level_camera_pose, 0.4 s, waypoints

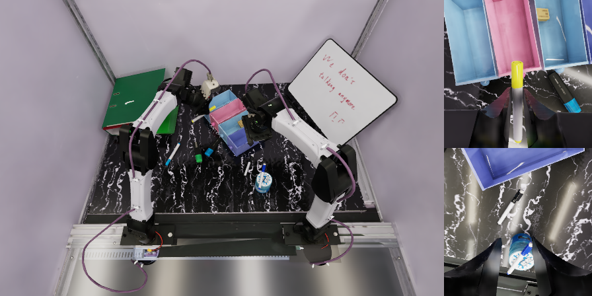R 92 784 505, -12 92 36, 97 3 24, 35. L -99 805 683, 65 69 32, 41 4 -91, 12. Camera 955, -4 85 52, 100 4 0
R523696376488592536597503524035 L475701421565569532541504409012

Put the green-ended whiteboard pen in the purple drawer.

R528699351501595530600501492036 L481696442567554551560501420000
